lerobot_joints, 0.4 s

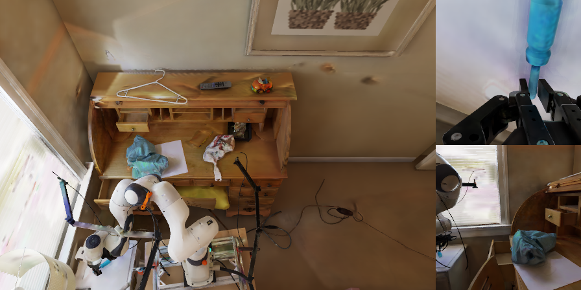R joints 31 61 45 -117 -86 160 17, 17 589 120, -18 29 -94, -86 -51 1, 14. Camera -377 -51 1838, 56 -8 -83, -14 -99 1
{"j1.pos": 30.6, "j2.pos": 61.4, "j3.pos": 45.0, "j4.pos": -117.0, "j5.pos": -85.6, "j6.pos": 159.6, "j7.pos": 17.1, "grip.pos": 17}

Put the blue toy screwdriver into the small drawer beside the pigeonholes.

{"j1.pos": 24.8, "j2.pos": 55.0, "j3.pos": 47.6, "j4.pos": -122.3, "j5.pos": -84.5, "j6.pos": 159.8, "j7.pos": 15.4, "grip.pos": 0}
